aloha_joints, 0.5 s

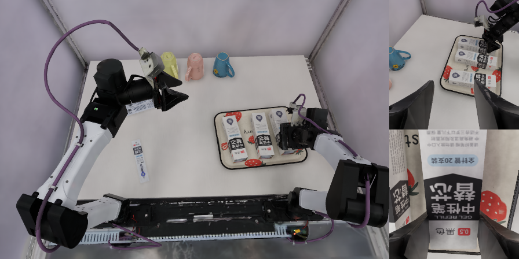R joints -13 75 33 -20 -11 -14, 256 -334 38, 48 9 -87, 9 -99 -6, 55. L joints -18 71 67 -5 52 7, 299 72 361, 33 -94 -10, -94 -33 1, 50. Camera -115 39 907, 46 0 -89, -3 -100 -1
[-0.310, 1.236, 1.168, -0.095, 0.911, 0.131, 0.60, -0.224, 1.313, 0.574, -0.348, -0.189, -0.237, 0.66]

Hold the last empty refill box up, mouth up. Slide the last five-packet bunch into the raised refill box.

[-0.310, 1.237, 1.171, -0.095, 0.910, 0.131, 0.60, -0.201, 1.298, 0.550, -0.339, -0.133, -0.235, 0.88]
